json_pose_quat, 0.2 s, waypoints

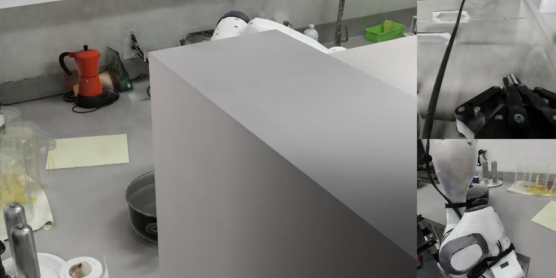R 351 -405 -101, 7 -46 -89, 95 29 -8, 0. Camera 570 1456 1025, -11 -87 -48, -99 13 0
{"arm": {"position": [0.351, -0.405, -0.101], "rotation": [0.167, 0.571, 0.785, -0.170], "gripper": 0.000}}

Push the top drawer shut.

{"arm": {"position": [0.359, -0.419, -0.103], "rotation": [0.187, 0.558, 0.788, -0.181]}}
